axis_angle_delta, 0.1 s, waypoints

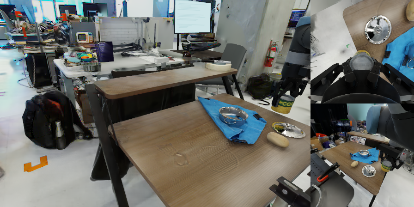R 589 -335 54, 0 -1 -100, 29 96 -1, 61. Camera 275 434 340, 77 -47 -43, -50 -86 4

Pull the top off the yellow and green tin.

position: 0.0 -2.9 0.0; rotation: 0.01 0.00 -1.00 34.6; gripper: 2.2
